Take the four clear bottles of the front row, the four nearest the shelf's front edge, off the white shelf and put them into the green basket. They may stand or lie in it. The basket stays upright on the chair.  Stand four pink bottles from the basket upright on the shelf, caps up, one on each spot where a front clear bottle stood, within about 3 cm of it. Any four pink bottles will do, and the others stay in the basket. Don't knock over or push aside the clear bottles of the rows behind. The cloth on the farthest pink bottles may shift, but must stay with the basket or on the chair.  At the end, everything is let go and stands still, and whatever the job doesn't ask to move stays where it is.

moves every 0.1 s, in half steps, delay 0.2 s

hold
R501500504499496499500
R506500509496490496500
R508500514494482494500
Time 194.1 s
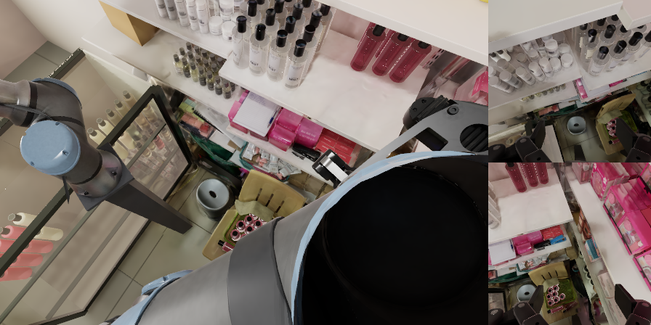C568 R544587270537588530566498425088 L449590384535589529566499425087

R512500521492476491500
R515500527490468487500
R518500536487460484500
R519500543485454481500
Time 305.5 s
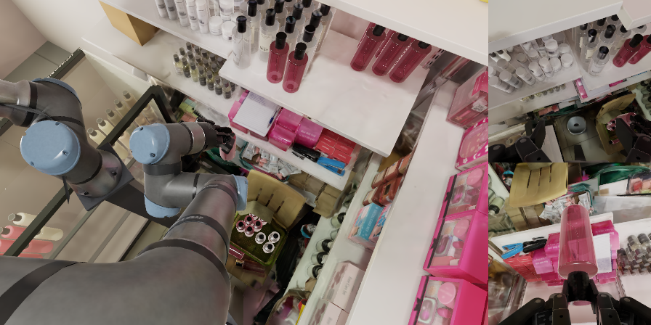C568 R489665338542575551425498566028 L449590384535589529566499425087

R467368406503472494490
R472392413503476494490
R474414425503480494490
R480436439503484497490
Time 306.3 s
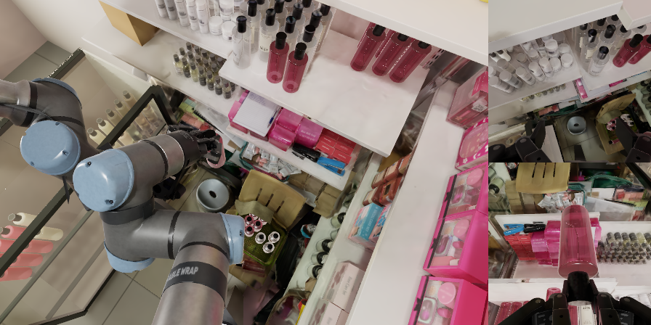C568 R482638320535572560414500550028 L449590384535589529566499425087

R499500496
hold
hold
hold
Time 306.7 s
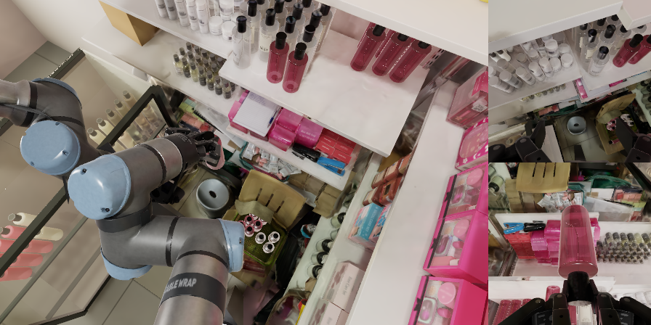C568 R482637319534572561413500550028 L449590384535589529566499425087

R503496511
R509486541
R521470585
R536452635
R554440682499498501490
R570432716
R586432740
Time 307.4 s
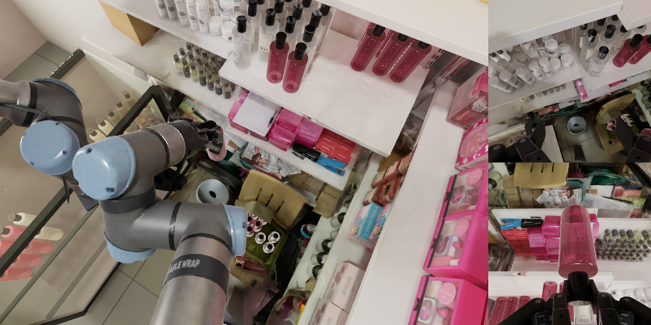C568 R484633330534572561413500549028 L449590384535589529566499425087

R572450689
R579454691500498500490
R584462684
R588466679500496500490
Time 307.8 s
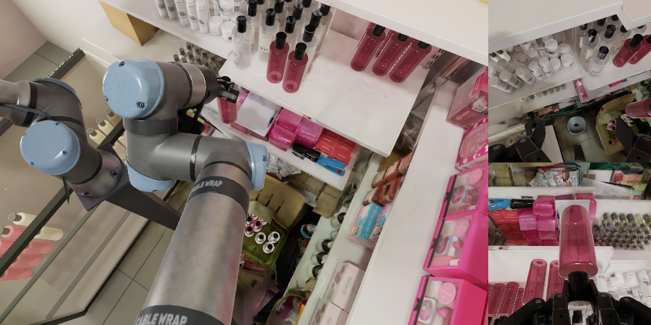C568 R493626356533572561412500548028 L449590384535589529566499425087

R584472664
R570482627
R548490584
R530496549
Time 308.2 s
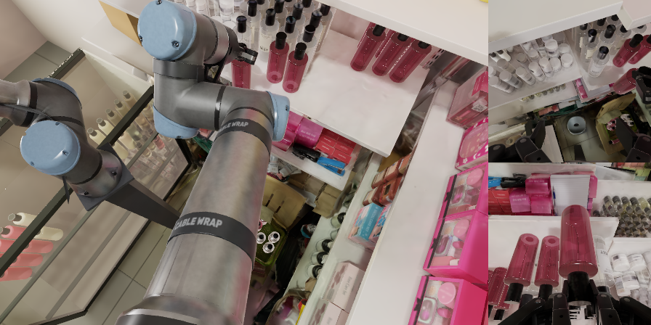C568 R503622376532572561412500547028 L449590384535589529566499425087

R517498526
R510500513
R506500506
hold
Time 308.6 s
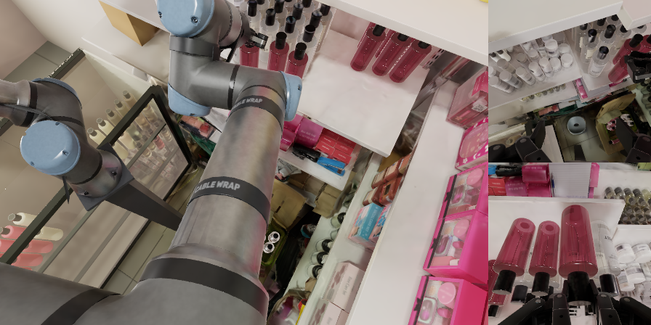C568 R506621382532572561412500547028 L449590384535589529566499425087

hold
R497500497
R496500496
R497500497
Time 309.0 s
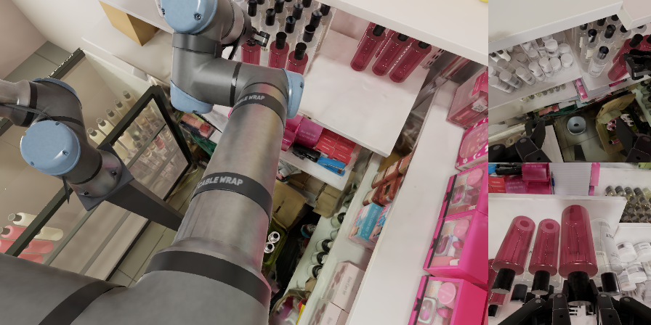C568 R507621383532572561412500547028 L449590384535589529566499425087

R497500497
R497498497
hold
hold
hold
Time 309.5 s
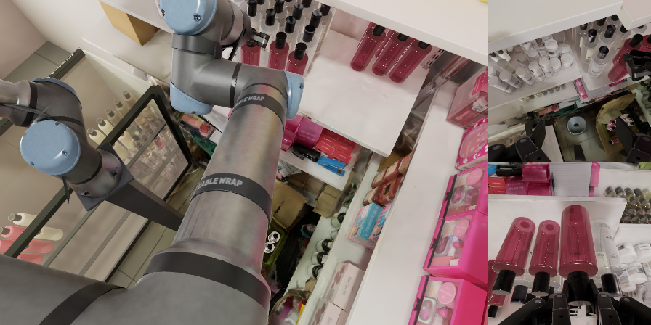C568 R506621383532572561412500547028 L449590384535589529566499425087

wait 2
R507502510
R512504521
R519508531
R523512539
R526514541
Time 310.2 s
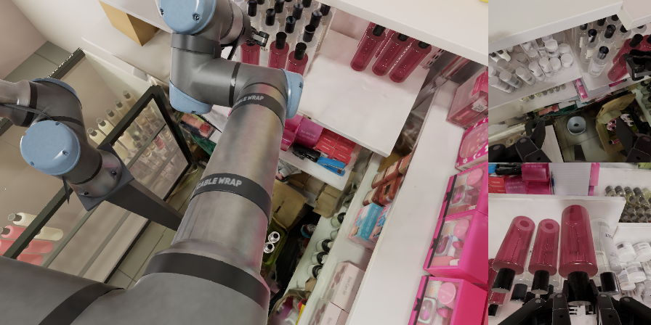C568 R507621384532572562412500547028 L449590384535589529566499425087

R526514544
R526514544
R523512539
R518520530
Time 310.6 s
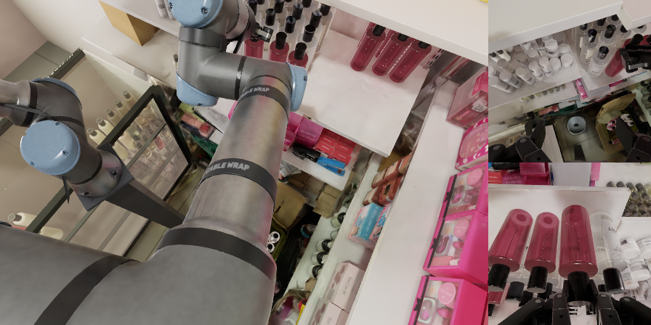C568 R509622389532572562412500547028 L449590384535589529566499425087

R515526521
R511530514
R508530509
R506524506
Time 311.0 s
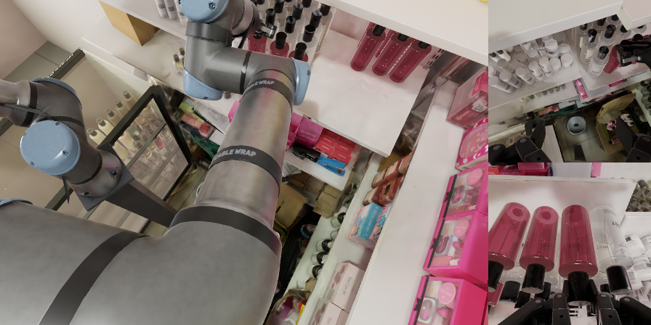C568 R511624392532572561412500547028 L449590384535589529566499425087

R504520504
R504516501499500499516
R503512500499500499516
R503510500499500499516
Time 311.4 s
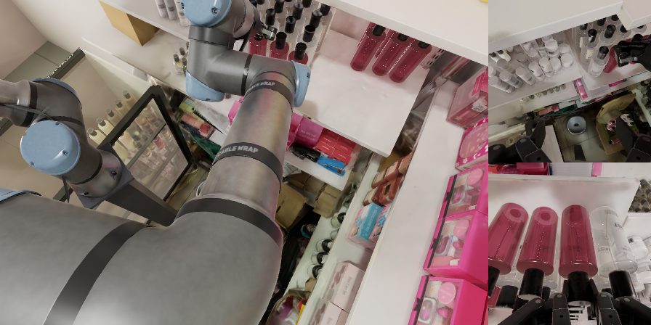C568 R512626393532572562412500547028 L449590384535589529566499425087

R503510500500500500516
R501508501500500500516
R500508500
R496496493
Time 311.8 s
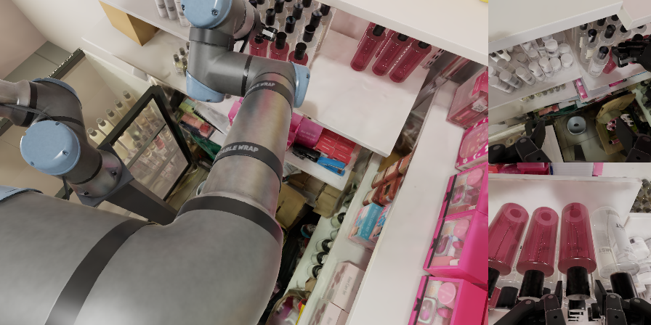C568 R512627393533572562412500547044 L449590384535589529566499425087

R493484484
R490474479
R486464474
R483458471
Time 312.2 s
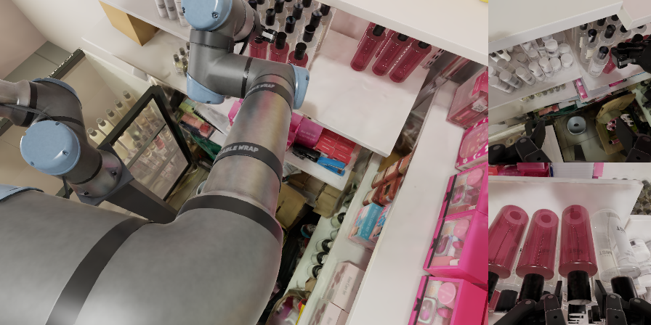C568 R512627392533572561412500547044 L449590384535589529566499425087

R482458470
R482456470
R481456469
R485464476
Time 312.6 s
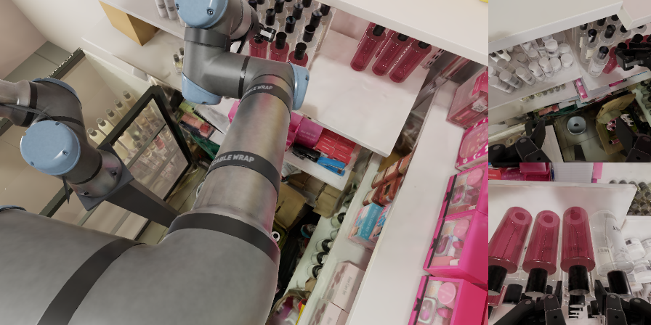C568 R510623389533572561412500547044 L449590384535589529566499425087

R485464476
R486464474
R483462471
R486466477
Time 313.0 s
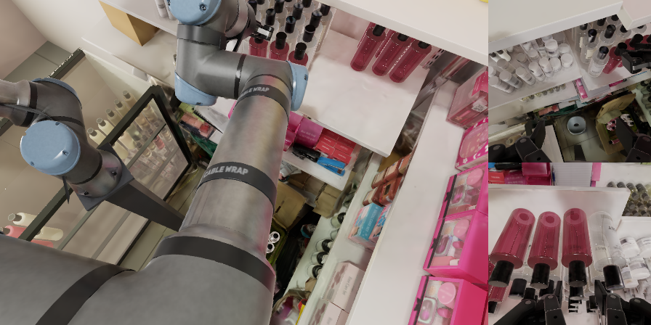C568 R509619386533572561412500547044 L449590384535589529566499425087

R489474483
R492482489
R496486493
R496490496
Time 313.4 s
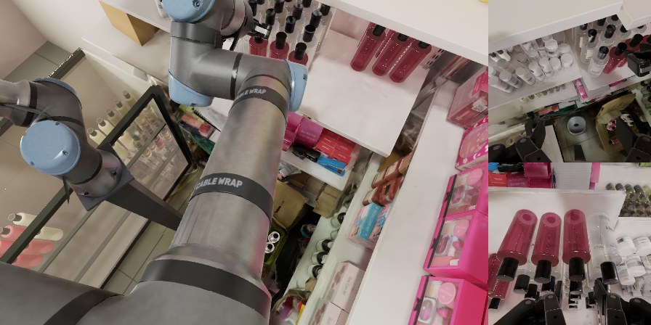C568 R507616383533572561412500547044 L449590384535589529566499425087

R497492497
R499494499
R499496499
hold
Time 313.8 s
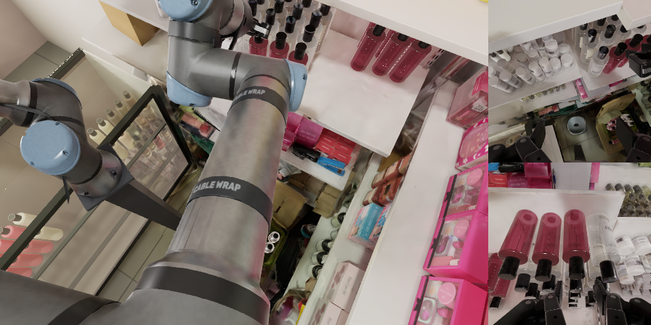C568 R507615383533572561412500547044 L449590384535589529566499425087

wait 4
R493504510500498500500
R486508520500496500500
R480512528500492500500
R475514535500490500500
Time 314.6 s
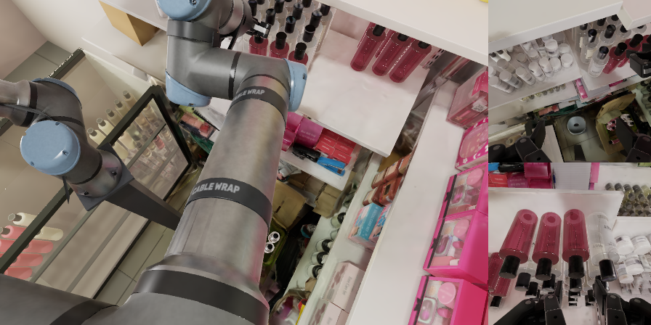C568 R506615383532572562412500547044 L449590384535589529566499425087

R471516536500490500500
R470516538500490500500
R468516539500490500500
R468516539500490500500
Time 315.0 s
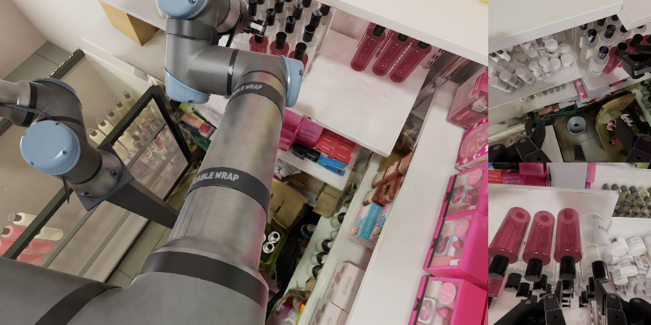C568 R503616387530572563410500543044 L449590384535589529566499425087

R475512532500492500500
R480516534500492500500
R483518534500492500500
R484520535500492500500
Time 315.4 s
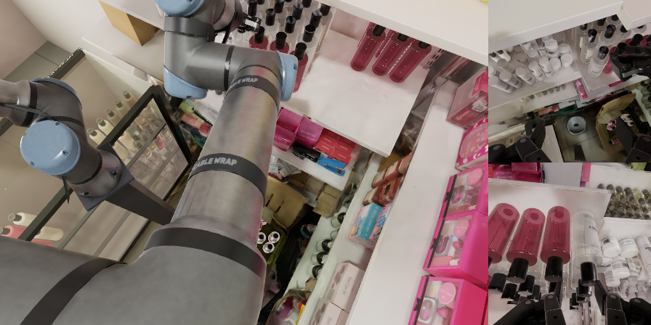C568 R500618391528572564408500540044 L449590384535589529566499425087

R490526535
R497530537
R502532537
R507534535
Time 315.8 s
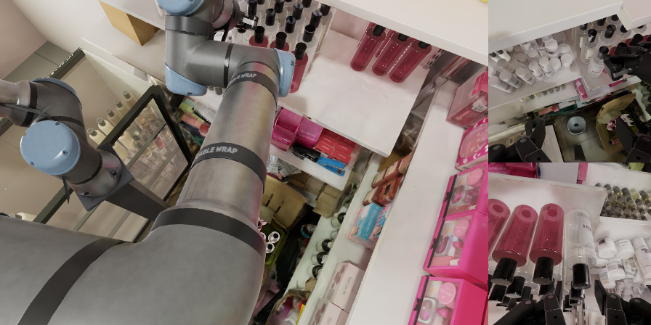C568 R499621395526572564407500538044 L449590384535589529566499425087

R508534534
R508530528
R508526526
R508520520
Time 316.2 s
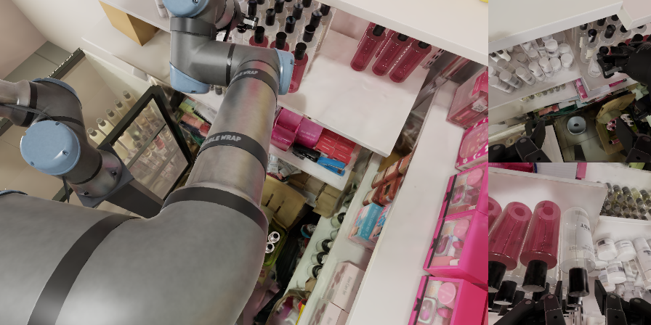C568 R499624399526572565407500537044 L449590384535589529566499425087

R508514514
R506510509500500500460
R506506506500500500460
R504504504500500500460
